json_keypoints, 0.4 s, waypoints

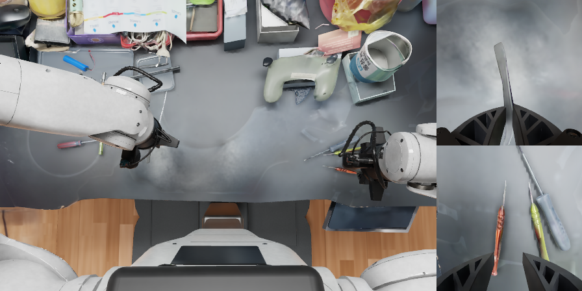R 173 -324 81, 0 0 -100, 100 -7 0, 26. L 237 162 84, -3 2 -100, 33 94 1, 13. Camera 142 -6 854, 10 2 -99, 0 -100 -2
{"right": {"points": [173.0, -324.2, 200.7, 150.1, -322.5, 80.7, 195.5, -325.7, 80.6]}, "left": {"points": [240.5, 159.9, 204.3, 243.0, 177.9, 84.5, 232.0, 146.4, 84.2]}}

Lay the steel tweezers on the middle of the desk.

{"right": {"points": [162.6, -327.4, 176.8, 139.7, -323.0, 56.9, 184.3, -331.2, 56.7]}, "left": {"points": [222.3, 3.6, 202.0, 222.7, 13.9, 82.0, 218.9, -5.7, 82.0]}}
